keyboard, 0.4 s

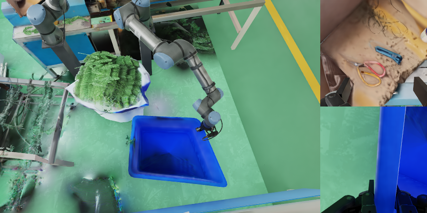R 346 1393 358, -5 100 -1, -92 -5 -39, 25. L -889 686 1317, -7 89 45, 98 -2 19, 87. Camera 1014, 2 93 37, 100 -2 0

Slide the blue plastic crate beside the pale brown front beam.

R> d69 r1 w53 x25
